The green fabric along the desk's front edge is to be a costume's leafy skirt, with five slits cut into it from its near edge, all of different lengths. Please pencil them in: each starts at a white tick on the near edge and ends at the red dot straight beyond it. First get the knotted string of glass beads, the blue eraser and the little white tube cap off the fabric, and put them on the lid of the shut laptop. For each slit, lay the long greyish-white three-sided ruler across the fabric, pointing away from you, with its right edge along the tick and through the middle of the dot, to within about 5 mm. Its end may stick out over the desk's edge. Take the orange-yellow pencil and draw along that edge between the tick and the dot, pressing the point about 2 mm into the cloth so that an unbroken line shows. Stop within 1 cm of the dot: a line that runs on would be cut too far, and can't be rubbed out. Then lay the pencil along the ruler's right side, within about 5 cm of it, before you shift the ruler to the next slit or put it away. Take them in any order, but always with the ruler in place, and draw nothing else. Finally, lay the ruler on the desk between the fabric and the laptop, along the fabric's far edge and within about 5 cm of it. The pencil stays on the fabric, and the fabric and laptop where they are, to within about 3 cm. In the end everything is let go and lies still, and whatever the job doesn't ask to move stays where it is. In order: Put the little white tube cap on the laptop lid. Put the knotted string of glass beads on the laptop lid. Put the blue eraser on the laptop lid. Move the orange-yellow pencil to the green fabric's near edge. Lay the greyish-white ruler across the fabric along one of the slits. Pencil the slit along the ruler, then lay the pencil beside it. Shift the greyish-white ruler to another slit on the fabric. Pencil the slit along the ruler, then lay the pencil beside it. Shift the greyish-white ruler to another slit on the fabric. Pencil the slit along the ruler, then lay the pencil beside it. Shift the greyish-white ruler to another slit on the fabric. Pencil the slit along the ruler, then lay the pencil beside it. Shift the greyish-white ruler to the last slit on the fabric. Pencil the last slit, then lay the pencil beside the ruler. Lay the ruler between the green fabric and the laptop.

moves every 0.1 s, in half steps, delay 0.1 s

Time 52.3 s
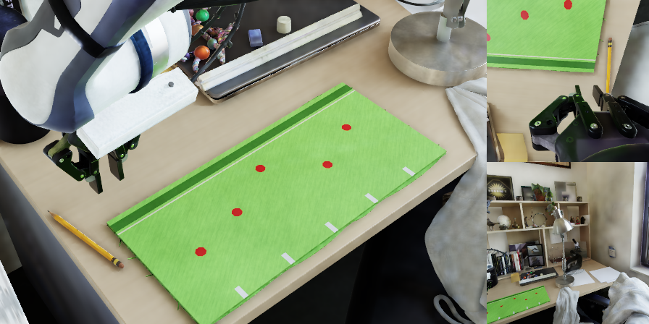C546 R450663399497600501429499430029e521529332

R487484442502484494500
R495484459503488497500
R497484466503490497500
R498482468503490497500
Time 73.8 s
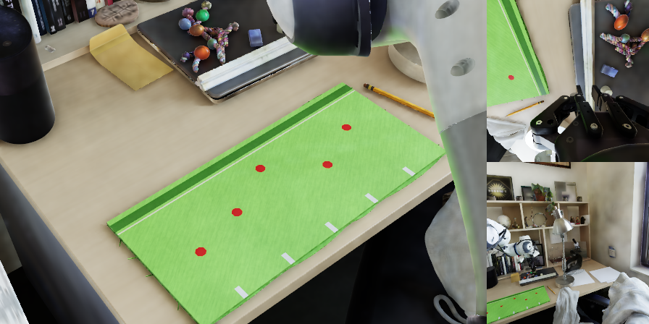C546 R510654475509599512451494587024e527557353

R472516525501480496500
R472516525501480496500
R473516524501480496500
R478516521501484496500
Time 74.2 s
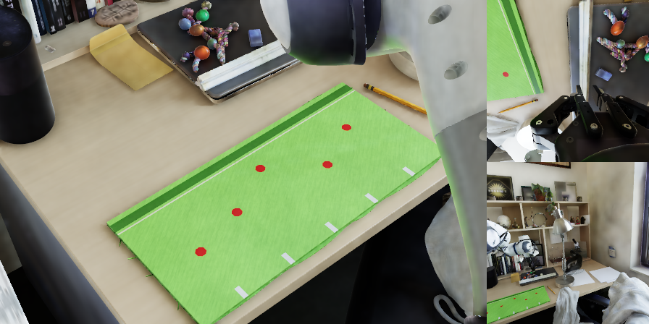C546 R508654477509599513445494583024e526559354

R483516518501488498500
R486516515501490498500
R488516513501490498500
R489516511501490498500
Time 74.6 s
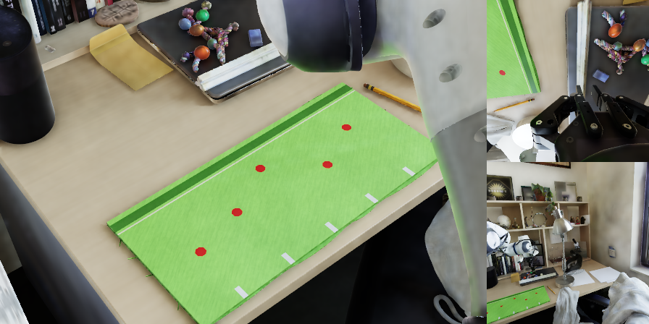C546 R507654478509599514443494582024e526562355

R489516511501492498500
R489514511501494498500
R491508510
R496500507
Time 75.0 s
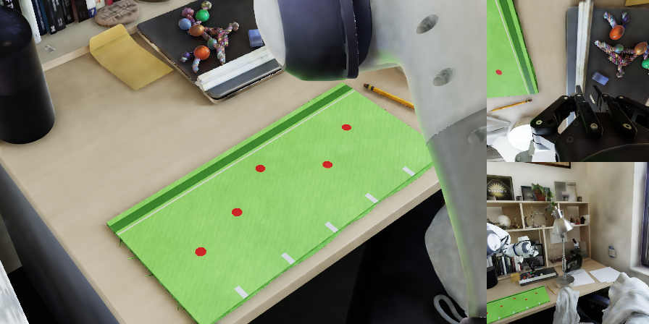C546 R505656478509599514440495580024e526564355

R501496504
R504494501
R504496499
hold
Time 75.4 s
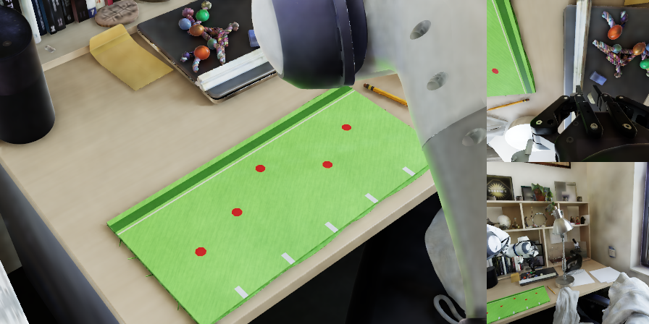C546 R505656479510598515440494579024e525565355

hold
R499500496
R497500495
R497500495
hold
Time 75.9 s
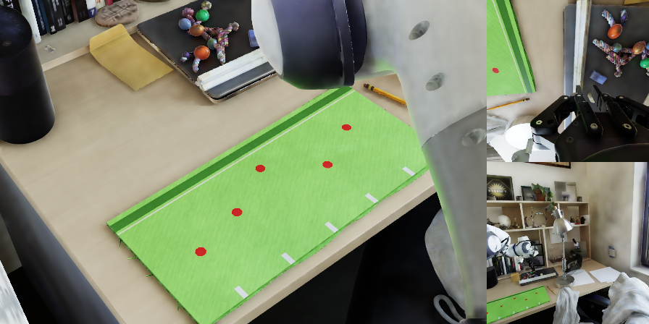C546 R505656479510598515440494580024e525565355

hold
hold
hold
hold
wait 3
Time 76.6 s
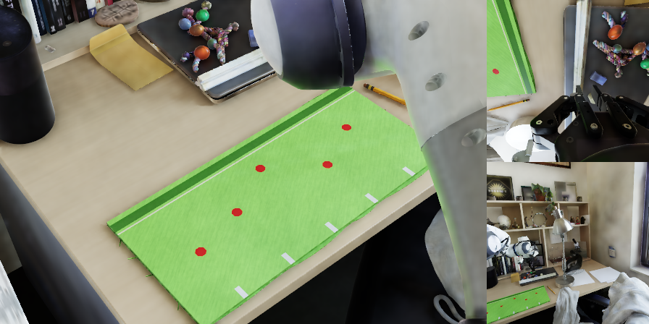C546 R505656479510599514440495580024e525565355

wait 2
R502516501
R502530501
R502542501
R500540506
R497540510
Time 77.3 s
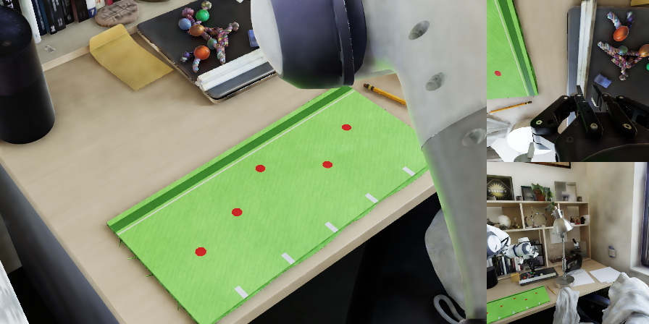C546 R506659477510599513440496580024e525565355

R496538513
R496534513
R496532515
R496532515
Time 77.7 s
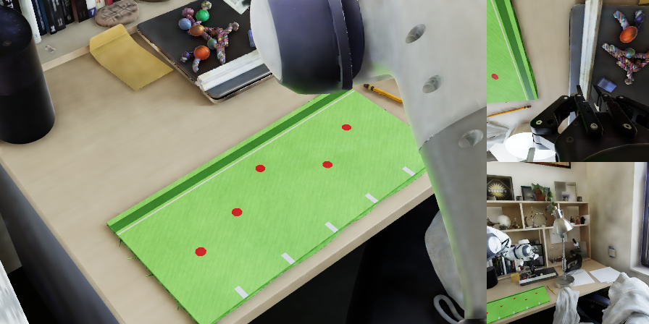C546 R506663477510599512440496580024e525567356

R496532515
R495528517
R495522517
R495516517
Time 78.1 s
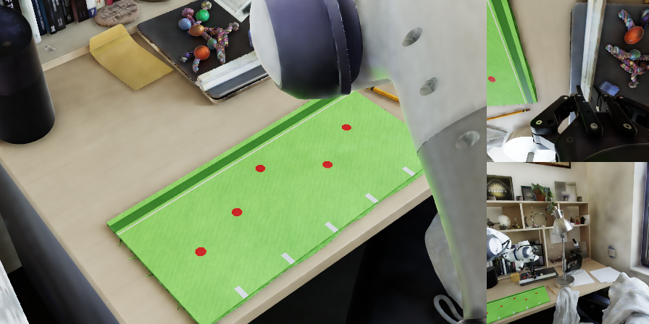C546 R506666477510599512440497580024e525568356

R495512517
R495512517
R495512517
R496510515
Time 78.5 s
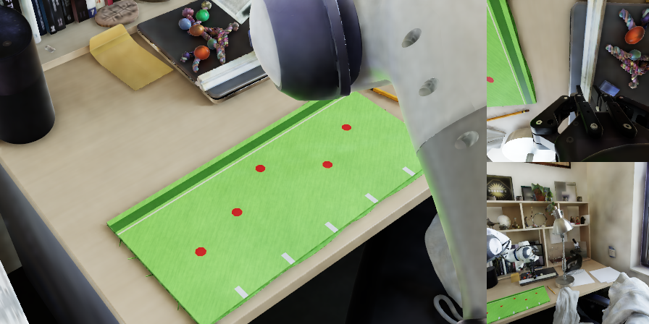C546 R506667477510599513440496580024e525569356

R498508514
R499504512
R500500508
R500498506
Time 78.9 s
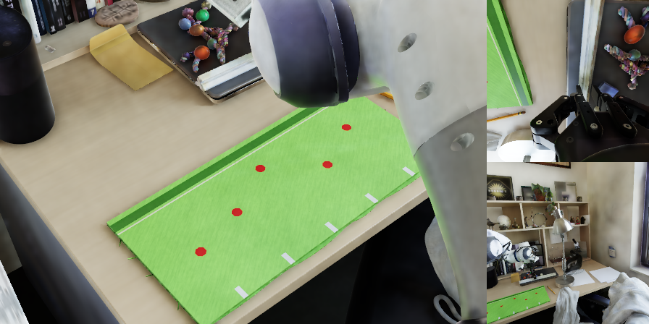C546 R505668478510599514439495579024e525570357

hold
hold
R503500497
R502500494
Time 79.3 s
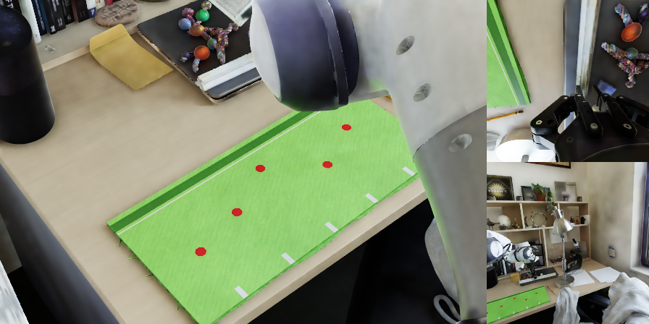C546 R505668480510598515439494579024e525571357

R502500494
R500500494
R500500494
R500500494
R499500496
R499500496
hold
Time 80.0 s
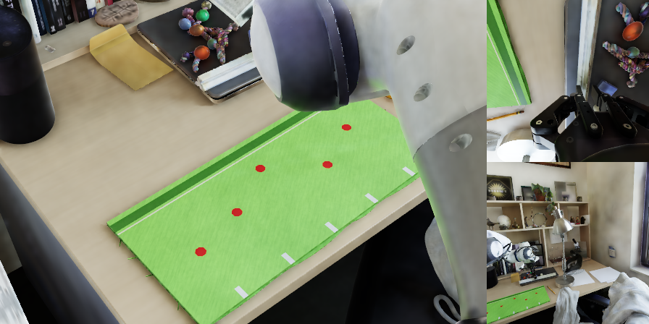C546 R506668479510598514440494580024e525571357

hold
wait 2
R499498498499500502476
R499498498499500502476
R501498498499500502480
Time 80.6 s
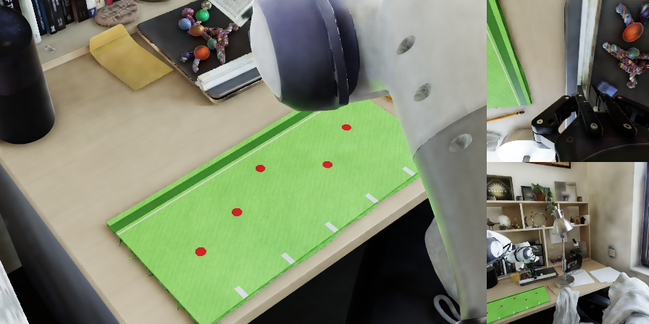C546 R505668479510598514440494580015e525571357

R501498498499500502490
hold
hold
R503462497500498500500
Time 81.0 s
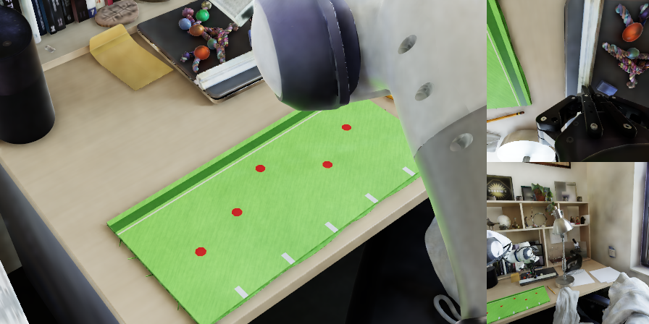C546 R505668479509599514440494580005e525571357

R504426493500494500496
R516418473499478498496
R528426450499462498496
R540454430497448497496
